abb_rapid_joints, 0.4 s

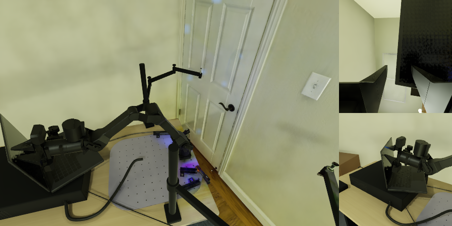R joints 11 121 90 41 0 90, 622 125 313, 97 20 16, 16 2 -99, 43. Camera 181 561 771, -13 -77 -63, -99 17 0
MoveAbsJ [11.2,121.0,90.0,40.6,-0.2,89.6], vmax, fine, tool0;
g_MoveTo 43.2;

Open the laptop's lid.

MoveAbsJ [11.4,123.4,93.1,40.8,-0.4,89.5], vmax, fine, tool0;
g_MoveTo 42.7;
